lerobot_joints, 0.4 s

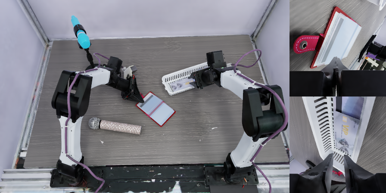R joints 8 101 63 -19 -6 81, 414 -189 75, 52 18 -83, -79 -27 -55, 17. L joints -18 124 78 -26 50 -24, 338 46 34, -7 -79 -61, -1 -61 79, 0. Camera -166 14 960, 49 2 -87, -1 -100 -2
{"right_j1.pos": 8.1, "right_j2.pos": 101.3, "right_j3.pos": 62.7, "right_j4.pos": -18.6, "right_j5.pos": -5.6, "right_j6.pos": 81.3, "right_grip.pos": 19, "left_j1.pos": -18.5, "left_j2.pos": 124.3, "left_j3.pos": 77.9, "left_j4.pos": -26.4, "left_j5.pos": 50.2, "left_j6.pos": -23.8, "left_grip.pos": 0}

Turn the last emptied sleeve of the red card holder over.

{"right_j1.pos": 11.7, "right_j2.pos": 88.4, "right_j3.pos": 53.1, "right_j4.pos": -18.3, "right_j5.pos": -8.9, "right_j6.pos": 79.1, "right_grip.pos": 20, "left_j1.pos": -18.0, "left_j2.pos": 124.5, "left_j3.pos": 78.6, "left_j4.pos": -27.4, "left_j5.pos": 50.2, "left_j6.pos": -23.3, "left_grip.pos": 0}
